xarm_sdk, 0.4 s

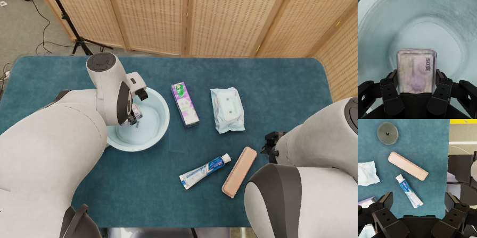R 328 -245 303, -1 0 -100, -100 0 1, 85. L 553 165 76, -1 0 -100, -82 -57 0, 58. Camera 234 -28 862, 36 0 -93, 4 -100 1
right.set_servo_cartesian([328.4, -244.9, 302.7, 179.3, 0.2, -89.8])
right.set_gripper_position(850)
left.set_servo_cartesian([552.6, 165.0, 76.0, 179.7, 0.1, -55.2])
left.set_gripper_position(577)

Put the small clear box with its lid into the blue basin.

left.set_servo_cartesian([560.7, 167.1, 43.1, 180.0, 0.2, -54.4])
left.set_gripper_position(177)
